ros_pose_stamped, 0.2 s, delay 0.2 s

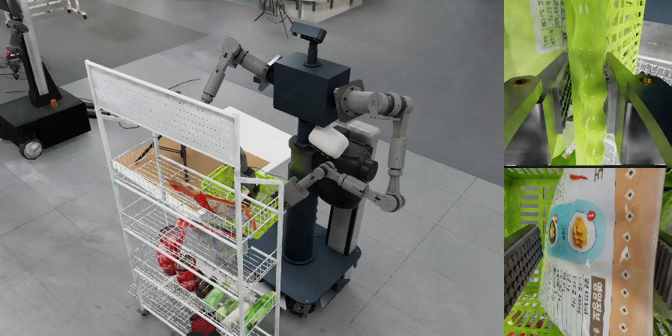R 221 -124 -128, -33 -21 -92, -14 98 -17, 62. L 211 26 -131, 9 -62 -78, -11 77 -62, 17. Camera 1488 1054 1192, -61 -55 -56, -67 74 0
right_pose: {position: {x: 0.2206, y: -0.1245, z: -0.1279}, orientation: {x: 0.054, y: -0.979, z: 0.095, w: 0.174}}
right_gripper: {position: 0.0623}
left_pose: {position: {x: 0.2114, y: 0.0260, z: -0.1310}, orientation: {x: -0.066, y: 0.942, z: -0.329, w: 0.027}}
left_gripper: {position: 0.0173}

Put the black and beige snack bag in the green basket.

right_pose: {position: {x: 0.2297, y: -0.1180, z: -0.1020}, orientation: {x: 0.054, y: -0.979, z: 0.094, w: 0.175}}
right_gripper: {position: 0.0642}
left_gripper: {position: 0.0000}
